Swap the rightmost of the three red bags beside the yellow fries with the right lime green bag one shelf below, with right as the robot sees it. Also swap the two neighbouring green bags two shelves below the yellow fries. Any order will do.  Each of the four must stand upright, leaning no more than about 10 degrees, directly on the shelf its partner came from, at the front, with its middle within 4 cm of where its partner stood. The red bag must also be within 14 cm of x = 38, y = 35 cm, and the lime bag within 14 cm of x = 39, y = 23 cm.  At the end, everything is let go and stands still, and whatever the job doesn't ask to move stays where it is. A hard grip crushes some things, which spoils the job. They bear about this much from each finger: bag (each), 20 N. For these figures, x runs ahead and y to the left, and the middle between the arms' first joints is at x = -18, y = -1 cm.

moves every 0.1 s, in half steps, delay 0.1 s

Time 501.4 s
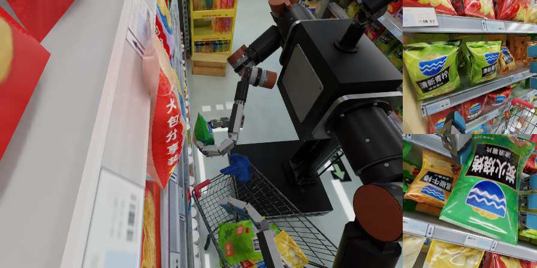C556 R505683376403518518522523595086e557684473 L522680266408538490477467592144e589686243

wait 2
R496500498
R494500497
R486498495
R481498492
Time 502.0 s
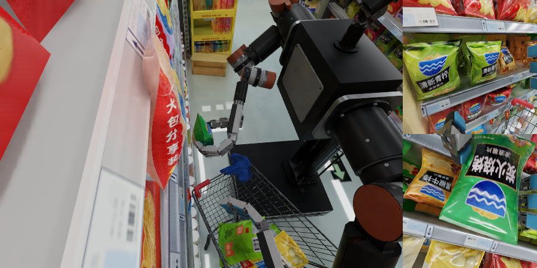C556 R503683375403518518522523595086e556683473 L522680266408538490477467592144e589686243

R479498492e477486506
R477500492498498500500e475486506
R475500494
R476500494
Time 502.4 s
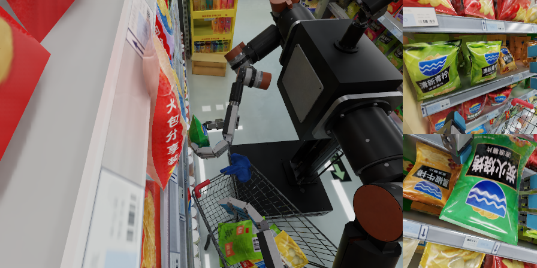C556 R498683373403518517521524595086e552681473 L522680266408538490477467592144e589686243

R477498492
R477498492
R477498492
R477498492
